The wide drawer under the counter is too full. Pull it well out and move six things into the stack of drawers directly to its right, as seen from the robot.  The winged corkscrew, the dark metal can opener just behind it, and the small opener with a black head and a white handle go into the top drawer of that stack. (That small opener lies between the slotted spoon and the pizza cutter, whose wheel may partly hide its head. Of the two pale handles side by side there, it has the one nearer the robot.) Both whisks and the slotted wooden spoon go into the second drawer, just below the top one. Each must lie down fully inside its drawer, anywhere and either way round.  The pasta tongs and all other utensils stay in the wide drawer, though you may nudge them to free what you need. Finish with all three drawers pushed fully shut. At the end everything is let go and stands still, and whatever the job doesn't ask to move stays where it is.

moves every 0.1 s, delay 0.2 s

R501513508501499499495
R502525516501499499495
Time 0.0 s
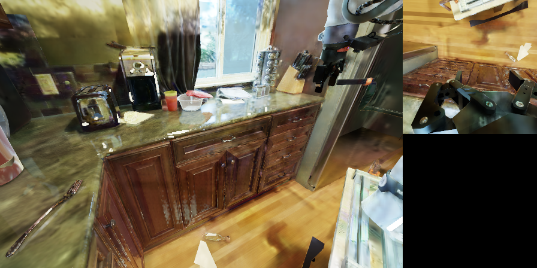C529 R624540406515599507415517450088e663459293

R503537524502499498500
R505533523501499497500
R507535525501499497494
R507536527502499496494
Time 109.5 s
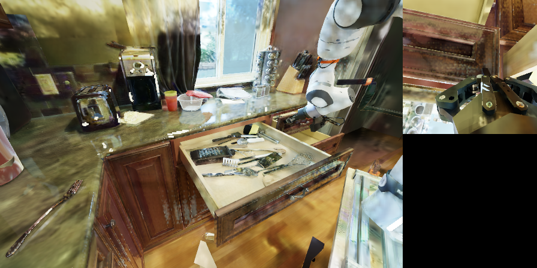C529 R629603475469564570415514449000e609473368

R491502534505508501500
R493502528502504499500
R496502523501503499500
R497502521e483518505
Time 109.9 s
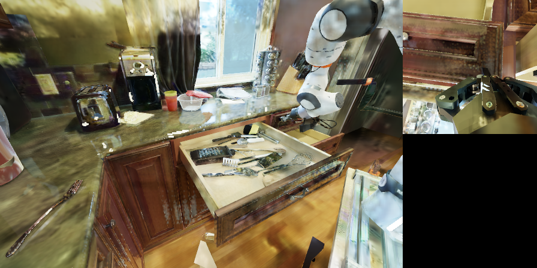C529 R626603483473558577410514458000e604477370

R498502518e485516504
R498502517
R499501515
R498500515
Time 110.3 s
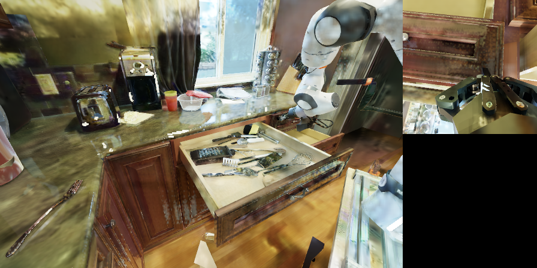C529 R625603486473558577410514459000e602479371

R498499515
R497499515
R497499515
R497499515
R504499501
R511499488
R515499478
R514496464497499499500
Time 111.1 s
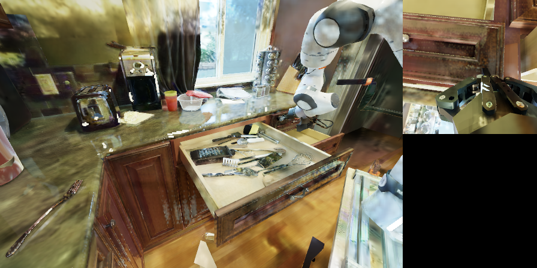C529 R626603486474558577410514459000e602480371

R510491454494496500500e508475476
R504485448491493500500e517466470
R500483455492493502500
R498483453490494503500
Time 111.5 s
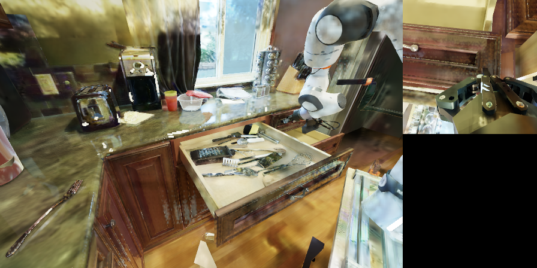C529 R630604476474563574411514457000e603476368

R499484450489494503500
R501484447488494502500
R500485454490495502500
R500486457491495503500
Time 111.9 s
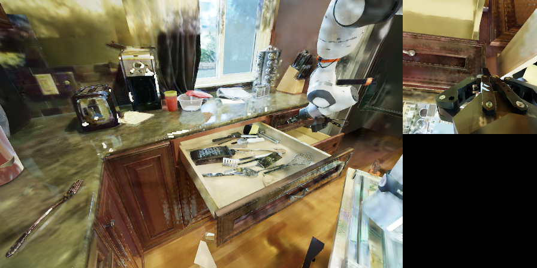C529 R630601464468569565415508449000e609468361

R500488461491496503500
R501490465492497502500
R500491470493498501500
R500492474494498501500
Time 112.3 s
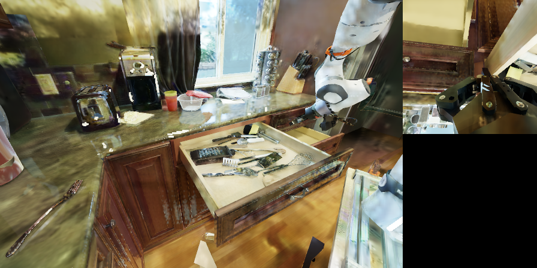C529 R630599455464573558417503444000e618461356

R500493478495498501500
R501495481495499501500
R502496483496500501500
R502496484496500500500
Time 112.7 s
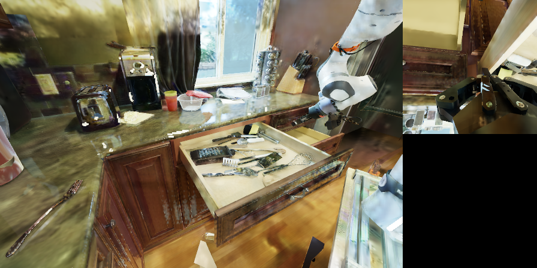C529 R629597448461575553419500441000e626457351

R502497484496500500500
R502497487496500500500
R503498490496500500500
R503499492
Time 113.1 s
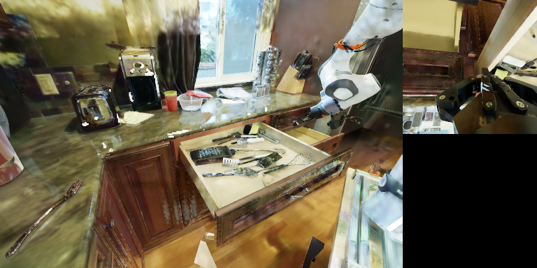C529 R629596445460576551420498440000e631455349

R504500494
R504501495
R504501495
R503501496
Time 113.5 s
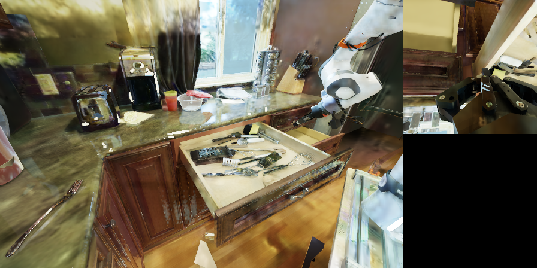C529 R629596444459577550420497440000e633455348

R502500497
hold
hold
hold
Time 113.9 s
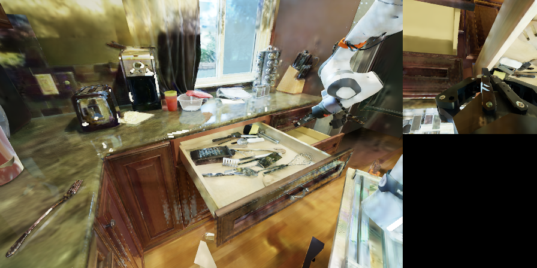C529 R630596443460578549420496440000e634455348

hold
hold
hold
R499500501e498500501
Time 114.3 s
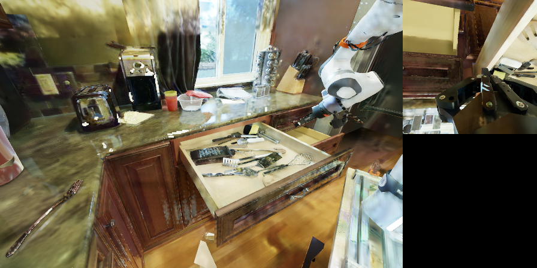C529 R630596443460578549420496440000e634454348

R496500500500498500500e498500501
R491501500499496500500e497501501
R484501499497494500500e496501501
R477501499496492500500e495501502
R472500499494490500500e494501502
R469500500494489499500e493502503
R466499500493488498500e493502503
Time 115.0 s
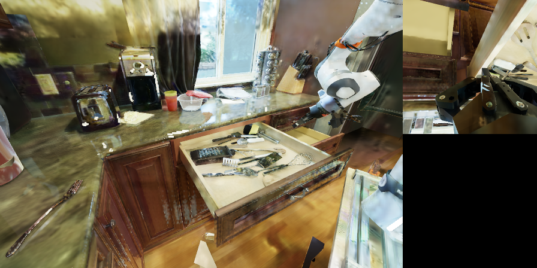C529 R624596441457580542425494434000e634455348

R463500498492486498500e492502503
R461500496491485496500e491502503
R460501494491485495500e491502504
R459502491490485494500e491503504
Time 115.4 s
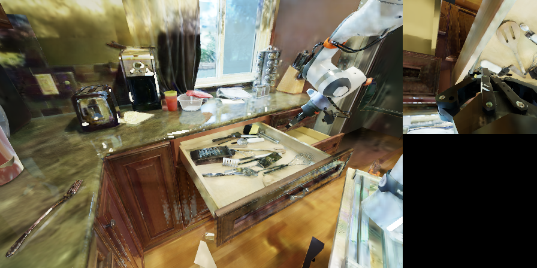C529 R613596440455585528436491424000e632455348

R459503489490485493500e490503504
R460503487490485492500e490503504
R461503486491485490500e490503504
R462504484491485489500e490503504
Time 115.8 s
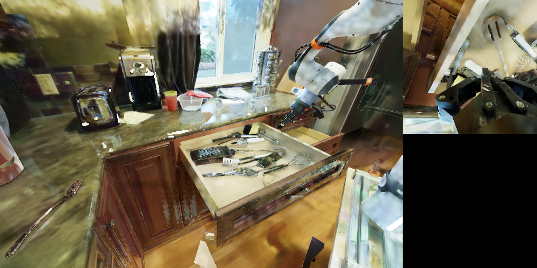C529 R601596437459590513449489415000e630455348

R463504483492486488500e490503504
R465504483493486487500e490503505
R468504483494487487500e491503505
R470504484495488487500e491503505
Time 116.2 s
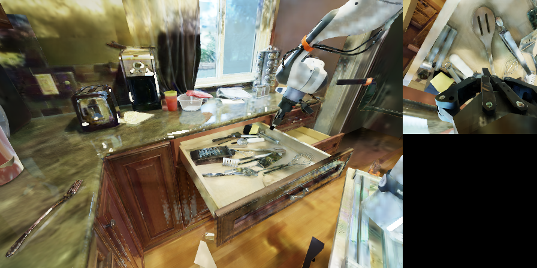C529 R590596433469595504461491409000e629455347

R473504485496489487500e491503505
R476504486498490487500e491504505
R478504487499491487500e492504505
R480505488499492488500e492504506
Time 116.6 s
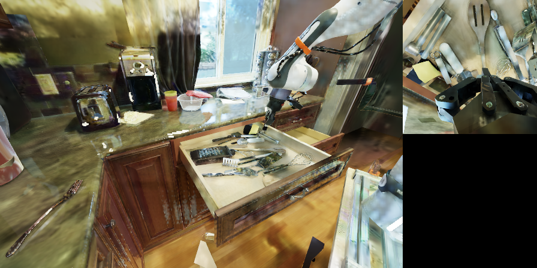C529 R580594430482598501473496404000e627455347

R483505489500494489500e492504506
R486505491500495490500e493504506
R489505492500496491500e493504507
R492506493499497492500e494504507
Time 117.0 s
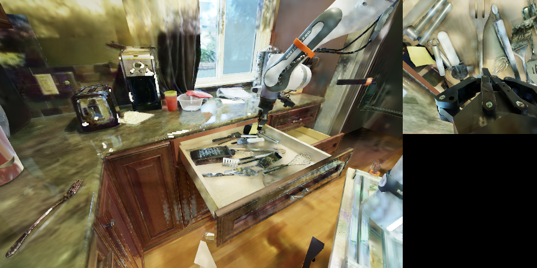C529 R571593428493600505484504401000e626455346

R495507494498498493500e494504507
R499508495497499494500e494504507
R502509496496500495500e495504508
R504510496496501496500
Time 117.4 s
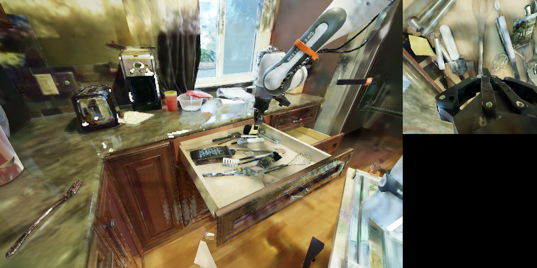C529 R568591427497600509488509401000e625455346

R505510496495502496500
R505511495495502496500
R504511495495502497500
R502510497496501497500
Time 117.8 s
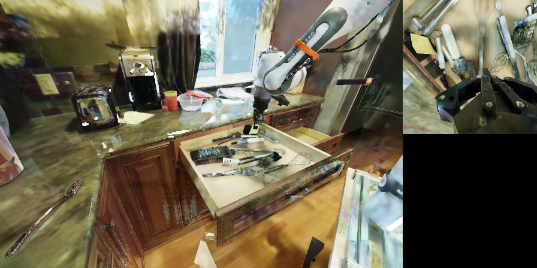C529 R568591427498600508488508401000e625456346

R501508498497501498500
R500505500
R499502500
hold
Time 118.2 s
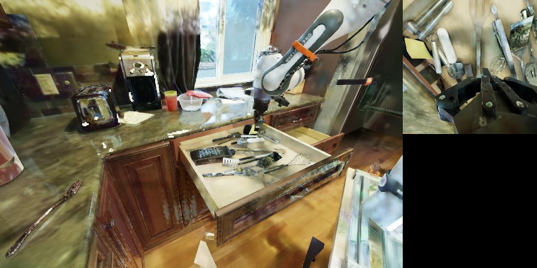C529 R569593426501600505488505401000e624456348

hold
hold
hold
hold
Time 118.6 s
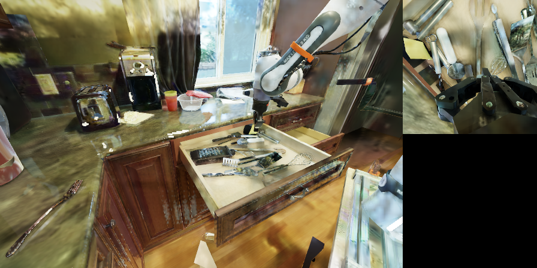C529 R568594426501600505487505401000e624457349

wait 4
R500514501500500501523
R498528502500499501523
R498537504500499501520
R497548506501499501520
R496554508501499501510
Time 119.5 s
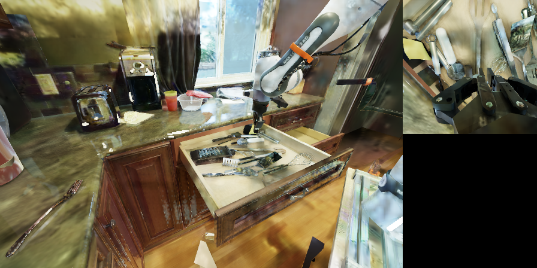C529 R568597426501600504488504401023e622458351

R496551509501499501510
R497552510
R497552512
R497547512
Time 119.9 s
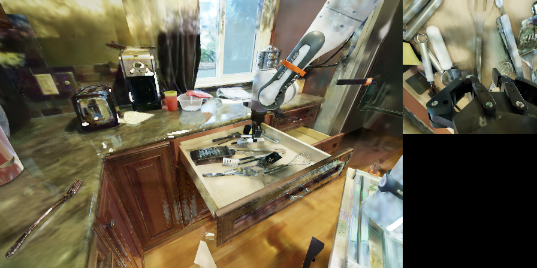C529 R568609426501600504488504401033e617462357

R498538511
R498530511
R498520510
R498513510
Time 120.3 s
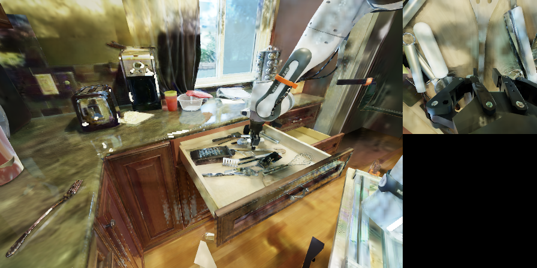C529 R568621426501600503488504401033e612468364

R499509509
R499507508
R500507506
R501507505
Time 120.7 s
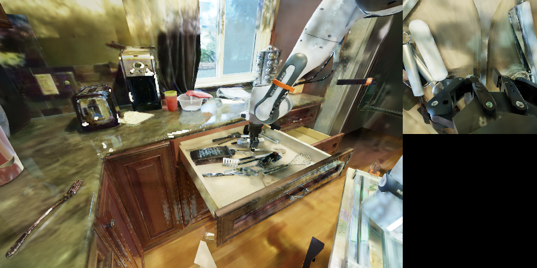C529 R567623427501600503488504401033e611470366

R502507504
R502507503
R502507503502500500467
R502507503502500500467
R502507503502500500470
R502507503502499500481
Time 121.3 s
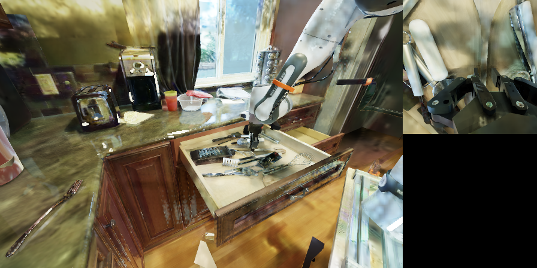C529 R567623427501600503488503401020e611470366

R502506503502499500489
R502506503502499500490
R502506501501499500490
R502506500
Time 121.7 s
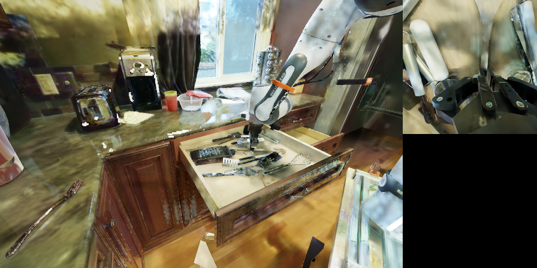C529 R567623428501600504488504401011e611470366

R502506499
R502506499
R503506499
R503492501
R504478503
R504458503
R503438502
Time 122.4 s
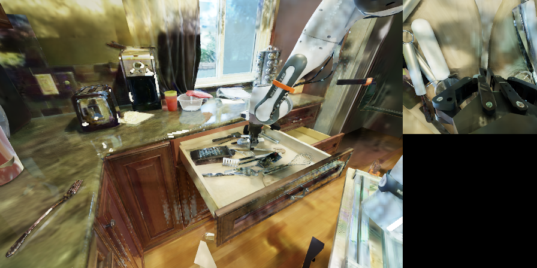C529 R567623428500600505488505401011e611469365

R503423499
R504414497
R505434494
R506457491
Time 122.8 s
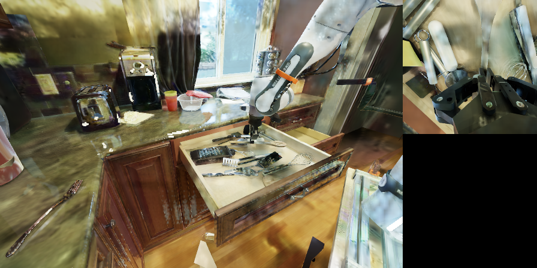C529 R567608431500600506487506401011e616464360

R507479489
R507492489
R506495491
R504493493
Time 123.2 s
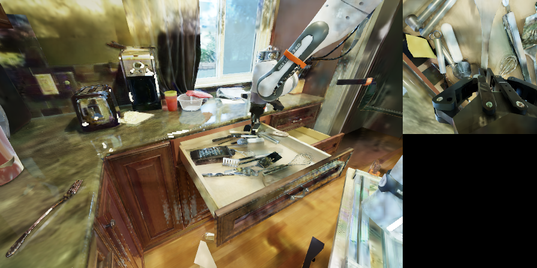C529 R567599431500600507487507401011e620459353

R503492494
R502492496
R501493497
R500496498
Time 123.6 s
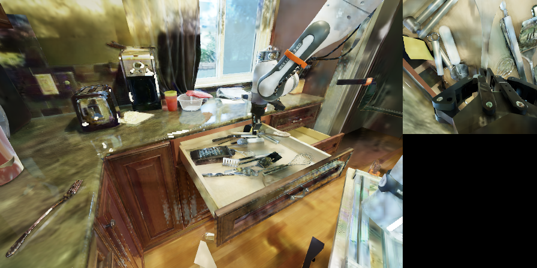C529 R568599430501600505488506401011e621459353

R499499498
R499501499
R499502499
R499502500
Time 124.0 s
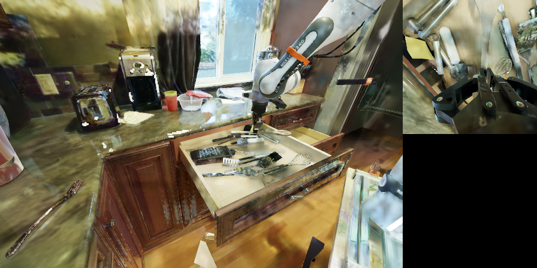C529 R568597429501600505489505401011e622458351

R499502501
R499501501
R499501501
R499501502
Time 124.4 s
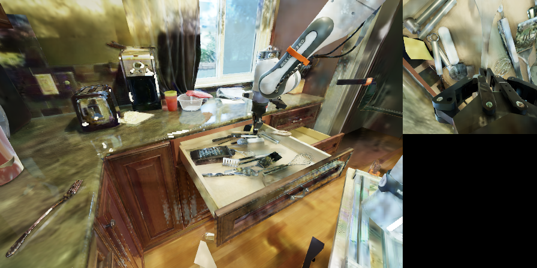C529 R568597428501600505489505401011e622458352

R499501502
R499501502
R512501509
R524501517501500499490
R536501524
R531501520502499499490
R533500521
R534500521502498499490
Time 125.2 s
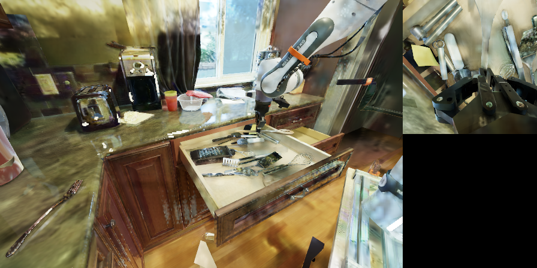C529 R576597433501600505488505401011e624458353

R538500524502498498490
R530500519
R531500521502498499490
R532499523503498499490
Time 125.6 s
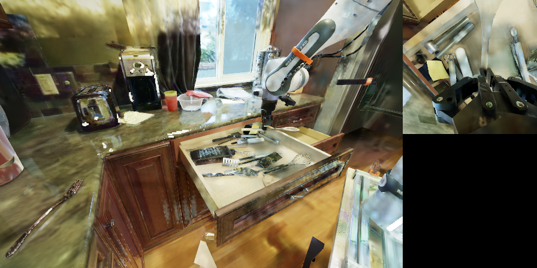C529 R587597439503600505490505401011e626458354

R537499527503498498490
R530500523502499499490
R531500524502498498490
R532500527503498498490
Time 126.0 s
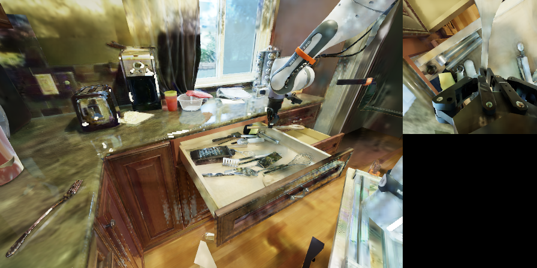C529 R597597444503600506491506401011e628458355

R536500531503498498490
R529501527502498498490
R530502529502498498490
R532503530502498498490
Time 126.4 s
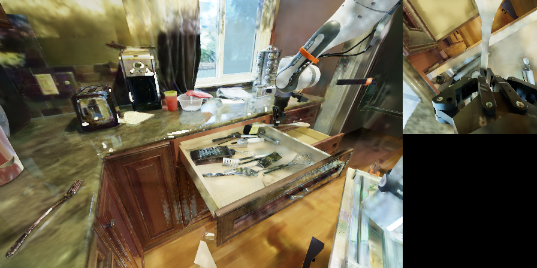C529 R607596449504600507492507401011e630458356

R536503532502498498490
R529503528
R530502529
R532502530502499498490
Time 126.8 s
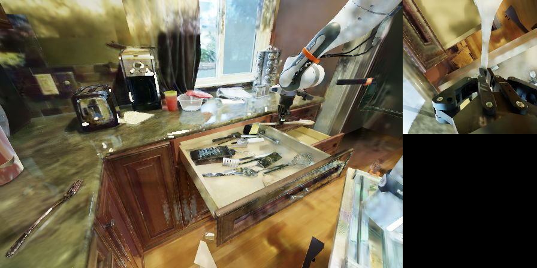C529 R617596455505600508494508401011e632459359

R537502533502499498490
R529502527502499498490
R531503528502499498490
R532503530502498498490
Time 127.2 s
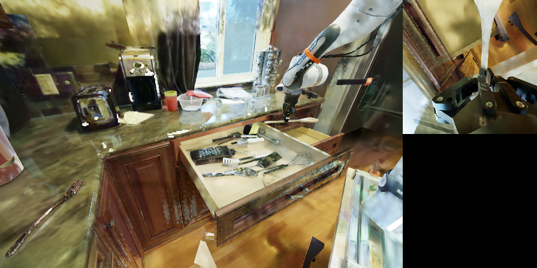C529 R627596461506599509495509401011e633461362

R537503533502498498490
R530503528
R531509528503498497490
R532516528504497497490
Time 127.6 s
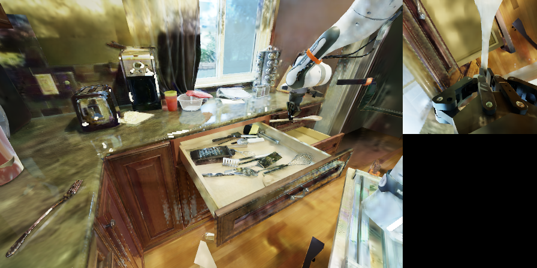C529 R637596467507599510497511401011e635462365

R531519528505497497490
R531529526507496496490
R529536524509495496490
R527542521510494496490
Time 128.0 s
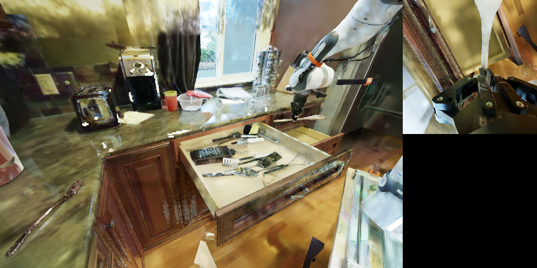C529 R645600472509599514500514401011e636466370

R519533515508495497490
R518535512508495497490
R518535512509494497490
R519539513511493497490
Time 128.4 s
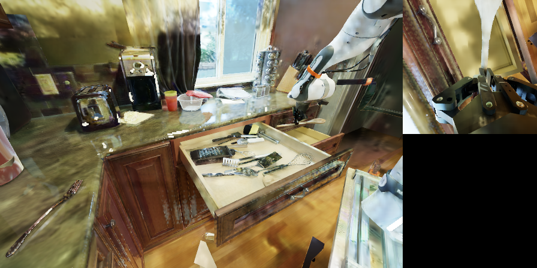C529 R653610476511597522505522403011e637472378

R515532510509495497490
R516534510509494497490
R515536511509494497490
R518539513511493497490
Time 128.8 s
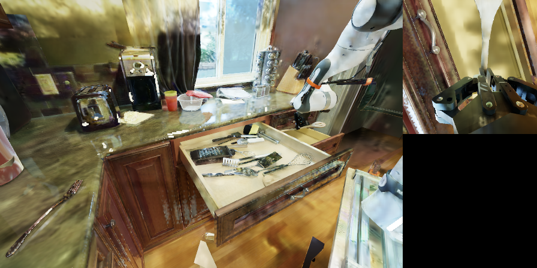C529 R659620478512594531510530405011e639478384

R514532512508494497490
R514535514509493497490
R514537518509492497490
R515541520511491498490
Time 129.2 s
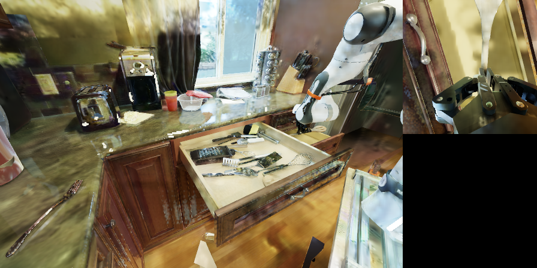C529 R664630479514591539515537408011e642487391

R511534518508493498490
R503536521505491503490
R492538527503488507490
R488535531502488509490
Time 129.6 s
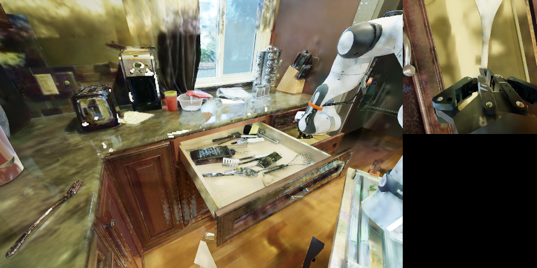C529 R669640481513588545521542412011e649497396

R490538533501487511490
R489542532499487512490
R487542532498487512490
R490535528500491508490
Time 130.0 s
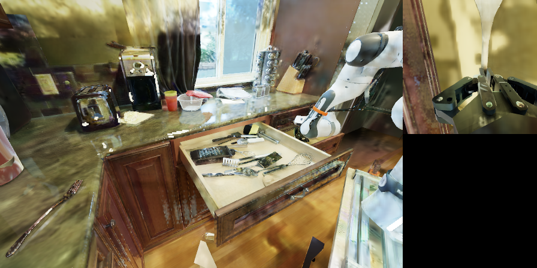C529 R665650487497589545527544414011e663506397

R492529524501495505490
R490524518501497502490
R487520514501497500490
R488515511501497500490
